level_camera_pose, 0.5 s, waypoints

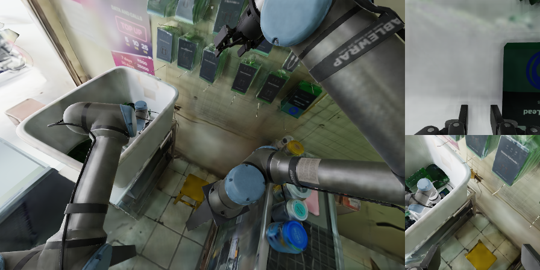R 129 227 515, -20 88 43, 92 2 40, 88. L -260 1025 704, 1 100 0, 42 0 91, 28. Camera 663, 15 80 59, 98 -19 0
R532557379480588543592502540088 L435756426501600500542500591028

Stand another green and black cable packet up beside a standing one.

R532557379479588543592502540088 L437756430501600499543500590028
